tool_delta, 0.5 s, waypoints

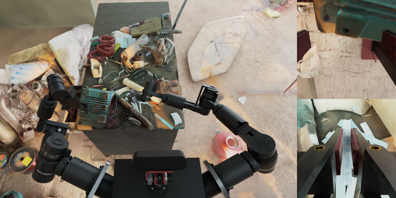R -152 1162 718, -35 77 53, 85 1 53, 10. L -449 1033 510, -1 100 1, 100 1 2, 86. Camera 1213, -1 86 51, 100 2 0

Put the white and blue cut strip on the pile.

R514504526507506490496 L500500500500500500500
